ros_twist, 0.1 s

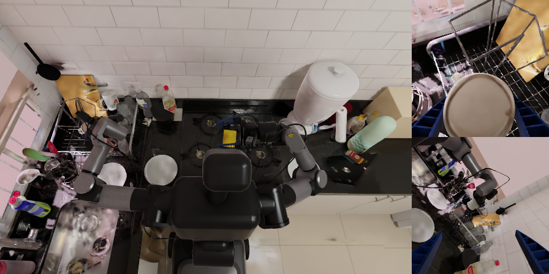R 279 -28 422, -2 99 -11, 52 10 85, 101. L 417 642 232, 37 70 -61, 90 -44 5, 78. Camera -197 49 1271, 48 -2 -88, 0 -100 2

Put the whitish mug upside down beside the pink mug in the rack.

right_twist: {linear: {x: 0.000, y: 0.000, z: 0.000}, angular: {x: 0.00, y: 0.00, z: 0.00}}
right_gripper: {position: 0.102}
left_twist: {linear: {x: -0.082, y: 0.106, z: -0.071}, angular: {x: -0.30, y: 0.27, z: 0.29}}
left_gripper: {position: 0.060}
